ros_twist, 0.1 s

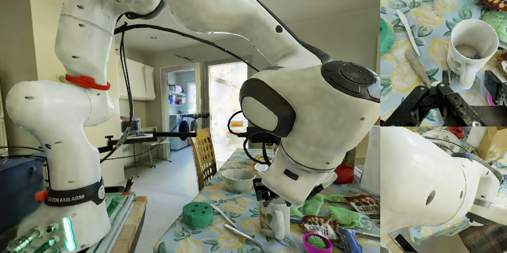R 496 -61 127, 10 62 -77, 99 -13 3, 48. Camera 264 -482 355, 6 99 -8, 100 -7 -4

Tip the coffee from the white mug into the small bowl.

twist: {linear: {x: 0.006, y: -0.018, z: -0.013}, angular: {x: 0.02, y: 0.02, z: -0.12}}
gripper: {position: 0.048}
